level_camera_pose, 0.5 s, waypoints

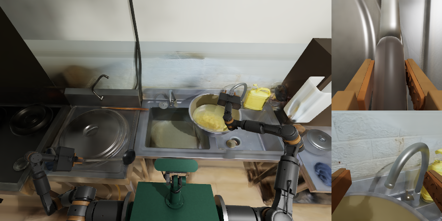R 452 823 850, 34 18 92, 94 1 -34, 55. L -570 1050 446, 55 80 25, 7 25 -97, 22. Camera 1381, 0 77 64, 100 1 0
R613706462534518592594501466055 L357762361555580525507525403022

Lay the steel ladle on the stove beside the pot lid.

R613706462534518592594501466054 L344768351561576522506523403000
